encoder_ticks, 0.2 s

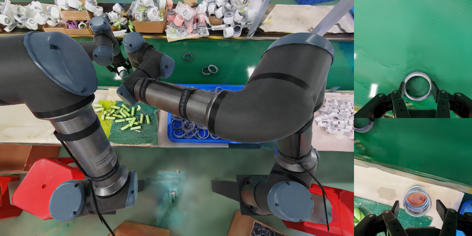R joints -34 -128 -80 -62 90 41, 506 159 54, 0 -1 -100, 26 -97 0, 75. L joints -80 -124 -96 -51 90 -5, 653 331 9, 0 1 -100, 26 -97 0, 57. Camera 67 8 756, 37 0 -93, 0 -100 0
1663,590,1137,1339,3073,2511,75,1138,637,960,1473,3074,1989,57

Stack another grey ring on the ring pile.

1641,635,1141,1296,3072,2488,88,1120,701,945,1428,3074,1971,16
